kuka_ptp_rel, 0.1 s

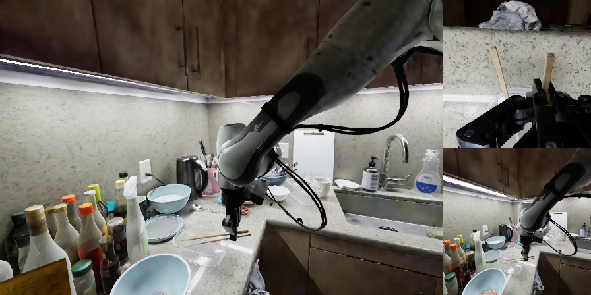R joints 10 16 3 -122 0 138 -19, 558 122 107, -1 0 -100, -53 85 1, 6. Camera 174 445 478, 79 -59 -18, -60 -80 -3

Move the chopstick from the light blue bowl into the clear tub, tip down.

PTP_REL {A1 0.02, A2 0.61, A3 -0.03, A4 -0.08, A5 -0.03, A6 0.69, A7 0.01}
GRIP(0.4)
